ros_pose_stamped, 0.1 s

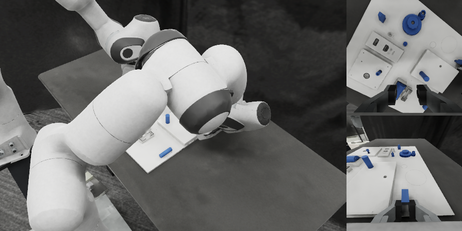R 575 -149 26, -1 71 -70, 100 2 0, 11. L 445 27 122, -7 -13 -99, 57 -82 6, 31. Camera -78 -716 922, 45 54 -71, 76 -64 0
right_pose: {position: {x: 0.5746, y: -0.1489, z: 0.0263}, orientation: {x: -0.648, y: -0.657, z: -0.269, w: 0.276}}
right_gripper: {position: 0.0110}
left_pose: {position: {x: 0.4451, y: 0.0272, z: 0.1219}, orientation: {x: 0.952, y: 0.296, z: -0.053, w: 0.050}}
left_gripper: {position: 0.0308}

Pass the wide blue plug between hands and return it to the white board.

right_pose: {position: {x: 0.5748, y: -0.1490, z: 0.0262}, orientation: {x: -0.647, y: -0.659, z: -0.268, w: 0.275}}
right_gripper: {position: 0.0000}
left_pose: {position: {x: 0.4045, y: 0.0706, z: 0.1185}, orientation: {x: 0.987, y: 0.159, z: -0.027, w: 0.026}}
left_gripper: {position: 0.0322}
